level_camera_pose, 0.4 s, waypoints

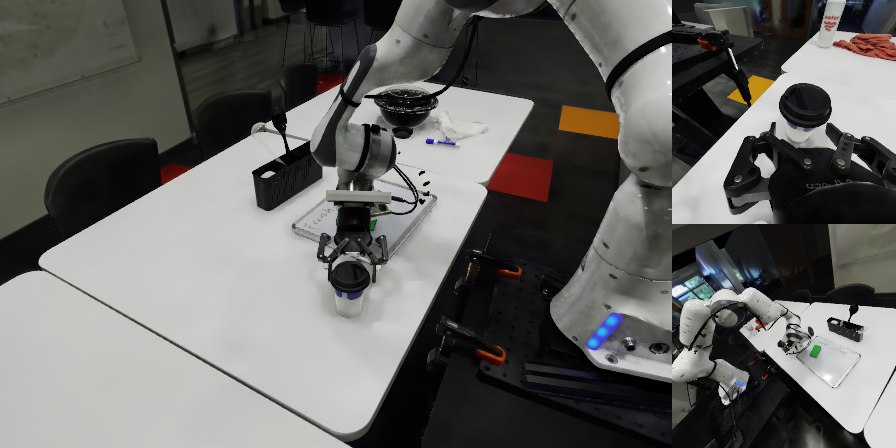R 28 606 625, -6 54 -84, -100 0 6, 87. Camera 663, 0 59 81, 100 1 0
R507651406494554416400500506087

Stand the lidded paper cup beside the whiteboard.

R506654401494558418400500507087
